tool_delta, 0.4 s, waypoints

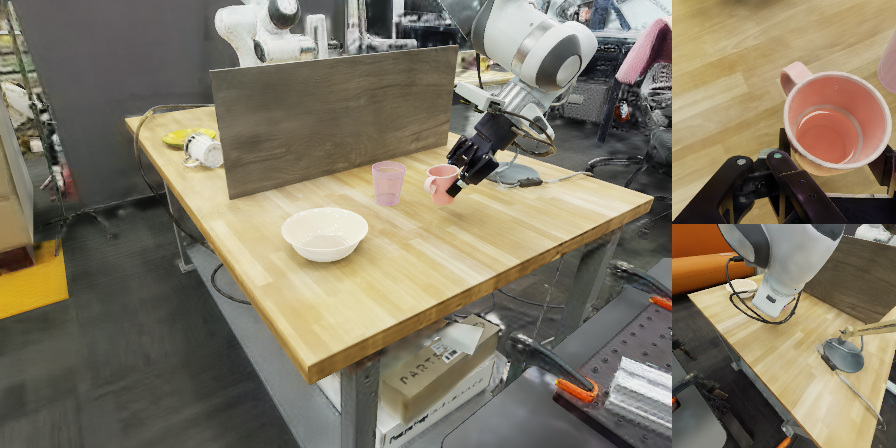R 220 343 783, -61 79 -5, -10 -1 100, 55. Camera 421, -1 48 88, 100 2 0

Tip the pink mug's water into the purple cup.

R475485519498512504461
